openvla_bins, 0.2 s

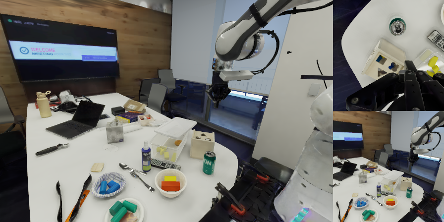R 241 -27 714, -1 91 42, -96 12 -27, 0. Camera 609, 3 -94 -34

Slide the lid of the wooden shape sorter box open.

127 137 143 125 138 133 0
